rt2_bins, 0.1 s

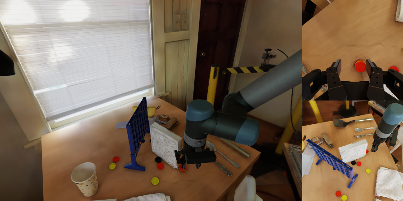R 494 107 72, 6 -10 -99, 88 48 0, 48. Camera 424 532 591, 42 -78 -46, -89 -45 -6

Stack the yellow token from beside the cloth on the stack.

0 142 137 128 126 128 109 110
